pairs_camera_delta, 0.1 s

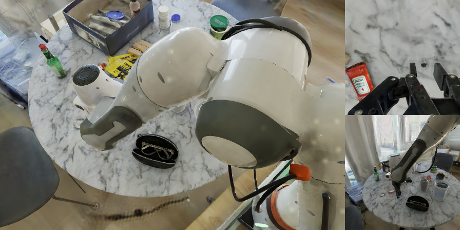R -214 56 883, -1 45 89, 34 84 -42, 32. Camera 844, 0 -45 -89

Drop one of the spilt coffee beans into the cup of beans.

position x=+2 y=+3 z=+2 rotation rx=+0.0 ry=+0.0 rz=-0.2 grip=+1
